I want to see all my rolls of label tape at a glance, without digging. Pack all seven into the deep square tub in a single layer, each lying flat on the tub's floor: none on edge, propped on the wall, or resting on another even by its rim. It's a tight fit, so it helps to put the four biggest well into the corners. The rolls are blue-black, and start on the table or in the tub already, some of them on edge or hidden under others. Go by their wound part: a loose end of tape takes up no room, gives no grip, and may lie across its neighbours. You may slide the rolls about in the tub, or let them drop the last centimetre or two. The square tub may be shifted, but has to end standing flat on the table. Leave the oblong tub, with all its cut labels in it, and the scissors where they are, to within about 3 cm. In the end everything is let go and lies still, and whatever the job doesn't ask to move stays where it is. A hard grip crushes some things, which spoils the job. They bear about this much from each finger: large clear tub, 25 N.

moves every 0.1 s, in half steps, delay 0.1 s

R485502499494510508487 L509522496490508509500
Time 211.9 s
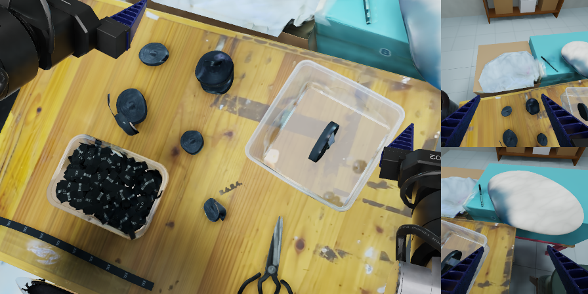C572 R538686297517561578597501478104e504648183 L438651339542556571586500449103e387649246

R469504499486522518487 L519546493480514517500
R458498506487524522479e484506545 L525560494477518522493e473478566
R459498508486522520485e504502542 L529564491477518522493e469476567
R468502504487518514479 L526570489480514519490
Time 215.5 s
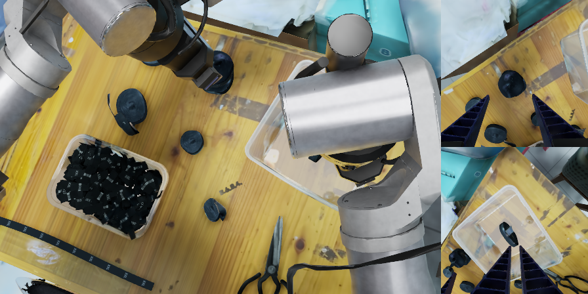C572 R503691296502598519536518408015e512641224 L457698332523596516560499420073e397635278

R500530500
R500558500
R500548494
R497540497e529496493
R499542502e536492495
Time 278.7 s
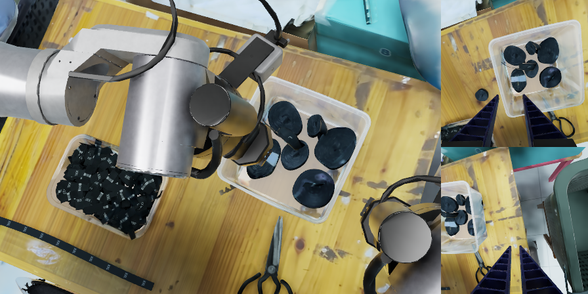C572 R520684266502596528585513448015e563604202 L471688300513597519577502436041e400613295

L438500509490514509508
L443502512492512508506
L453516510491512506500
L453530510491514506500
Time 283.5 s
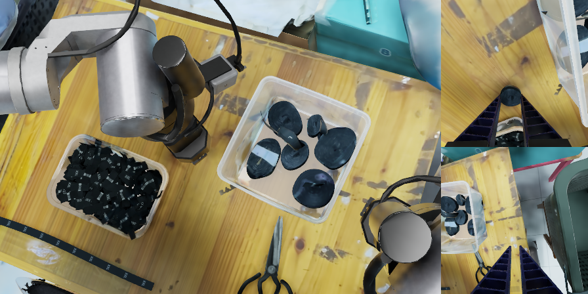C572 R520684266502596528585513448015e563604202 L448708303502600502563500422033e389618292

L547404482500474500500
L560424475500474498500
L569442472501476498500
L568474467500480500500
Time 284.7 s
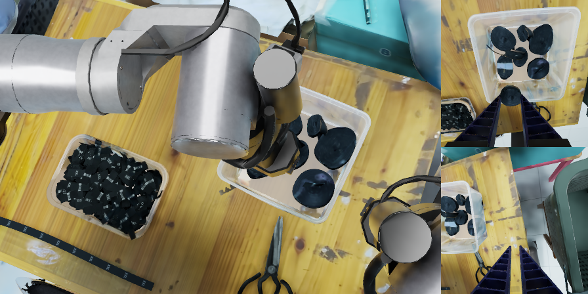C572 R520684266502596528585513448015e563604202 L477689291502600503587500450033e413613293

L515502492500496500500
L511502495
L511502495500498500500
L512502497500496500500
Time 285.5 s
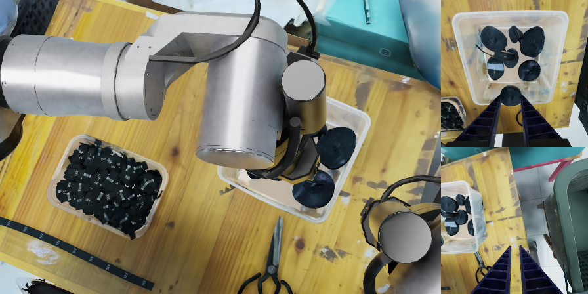C572 R520684266502596528585513448015e563604202 L482690289502600503589500454033e418612292

hold
hold
L497528495
L491554490
L488550486
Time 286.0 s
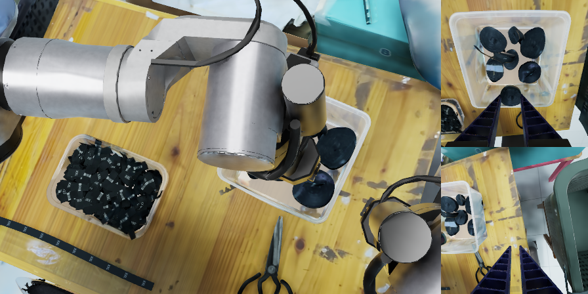C572 R520684266502596528585513448015e563604202 L482694288502600503589499454033e418613291

L491540490
L496538493
L492536494
L495528495
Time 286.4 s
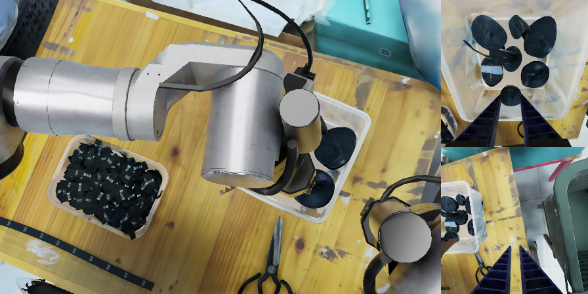C572 R520684266502596528585513448015e563604202 L480702286502600503589500454033e417617289

L497524497
L500520498
L500516498
L500514498
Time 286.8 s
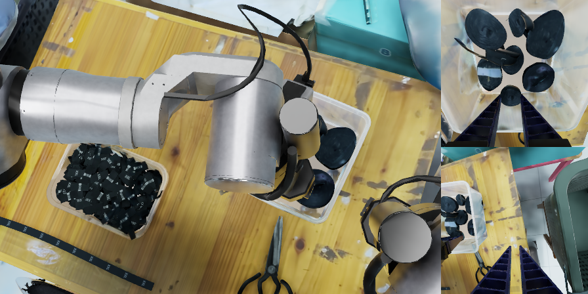C572 R520684266502596528585513448015e563604202 L480707286502600503589500454033e417619288

L500514498
L500512500
L500510500
L500508500
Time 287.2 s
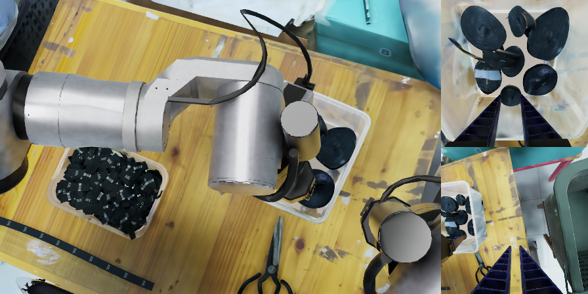C572 R520684266502596528585513448015e563604202 L480709286502600503589500454033e418620287

L500504498500500500514
L500502498502500500506
hold
hold
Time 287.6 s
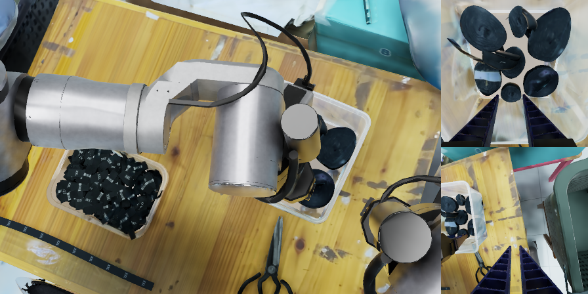C572 R520684266502596528585513448015e563604202 L480710286502600503589500454041e418620287

hold
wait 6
L495470503503504497500
L492438508507510494500
L491430513512520489500
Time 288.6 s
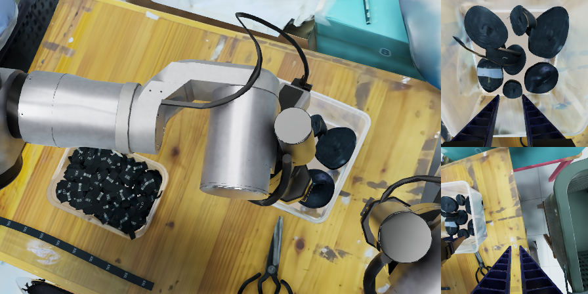C572 R520684266502596528585513448015e563604202 L478706286503600505588500452039e415619289

L489440513517524484500
L478448510517526484500
L472452505515528484500
L466454502517526484500
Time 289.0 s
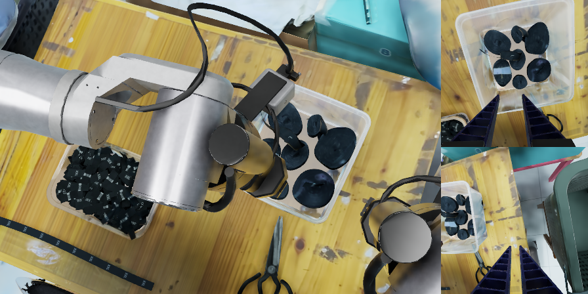C572 R520684266502596528585513448015e563604202 L475694290516598515579497438039e403614294

L457454500517526485500e418486508
L448456497515526486500e407484500
L444458497517526484500
L441460496517526484500
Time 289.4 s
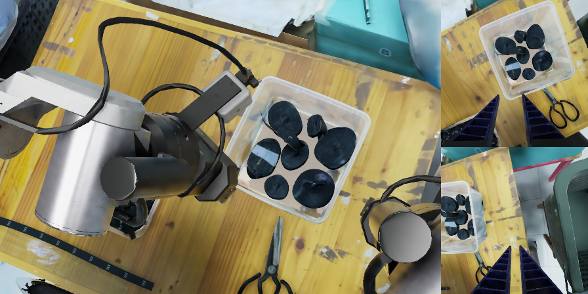C572 R520684266502596528585513448015e563604202 L465685291530593523565498424039e385609296

L438462493515526484500
L464478495508516492500
L488494493
L501498498
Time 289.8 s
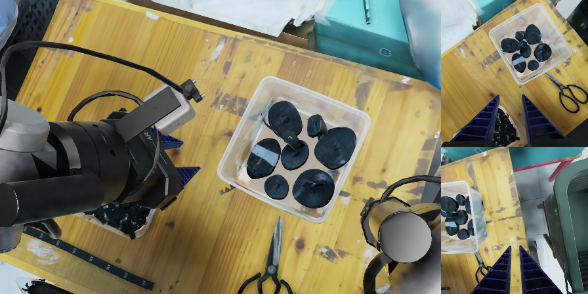C572 R520684266502596528585513448015e563604202 L456679291541587526554500416039e368603294

hold
hold
hold
hold
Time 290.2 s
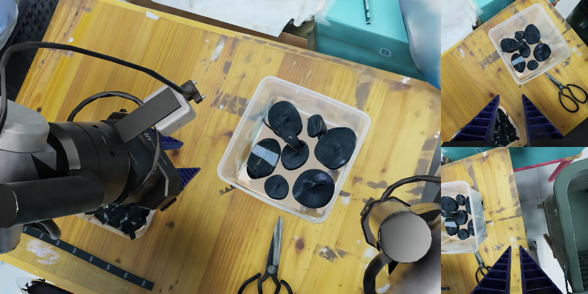C572 R520684266502596528585513448015e563604202 L456679291541587526554500416039e368603294

hold
hold
hold
hold
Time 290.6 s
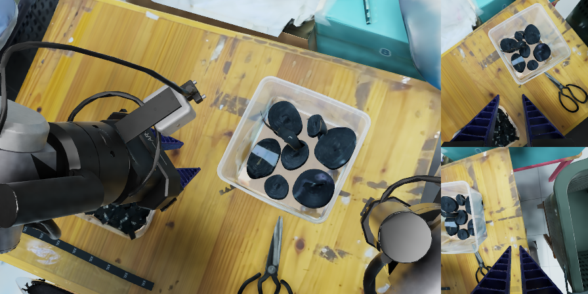C572 R520684266502596528585513448015e563604202 L456679291541587526554500416039e369603294

hold
hold
hold
hold
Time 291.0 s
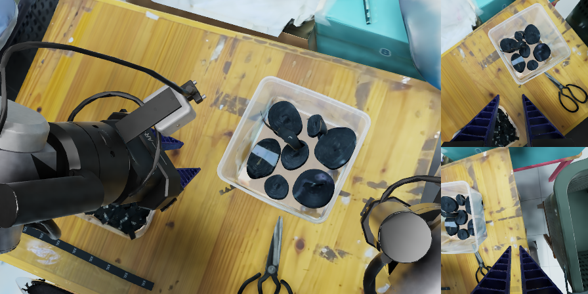C572 R520684266502596528585513448015e563604202 L456679291541587526554500416039e369603294

done
